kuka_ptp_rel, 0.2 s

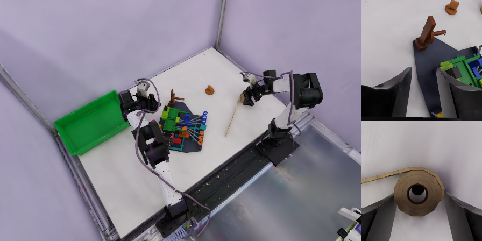R joints -33 82 30 -4 -30 -40, 280 -406 20, 67 17 -72, 27 -96 3, 75. L joints -9 123 92 -5 58 18, 496 85 135, 28 -91 -31, -90 -36 25, 43. Camera -167 411 1055, 45 -33 -83, -60 -80 0

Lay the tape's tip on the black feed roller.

R: PTP_REL {A1 -1.36, A2 -3.16, A3 0.41, A4 -4.25, A5 -0.30, A6 -1.42}
R: GRIP(74.4)
L: GRIP(44.3)
